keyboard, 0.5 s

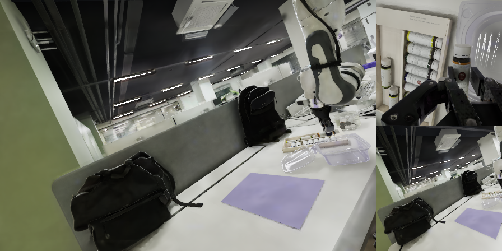R 581 328 730, 18 93 31, -46 36 -81, 22. Camera 430, -2 6 100, 92 39 0

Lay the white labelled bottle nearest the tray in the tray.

> d39 w71 k8 e5 j5 x22
